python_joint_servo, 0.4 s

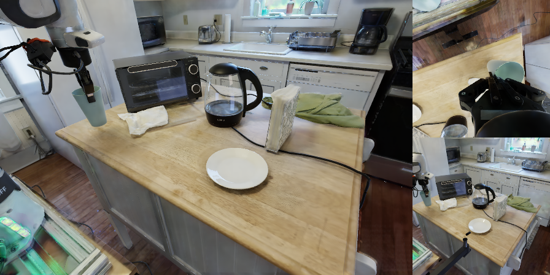R joints 14 -29 -2 -163 9 138 29, 346 102 160, 5 13 -99, 37 92 14, 4. Camera 17 -559 398, 70 46 -55, 52 -85 -4
arm.servo_j([0.252, -0.505, -0.028, -2.847, 0.154, 2.402, 0.511])
arm.gripper.move(0.004)

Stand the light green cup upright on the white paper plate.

arm.servo_j([0.143, -0.503, -0.126, -2.836, 0.063, 2.371, 0.375])
arm.gripper.move(0.000)
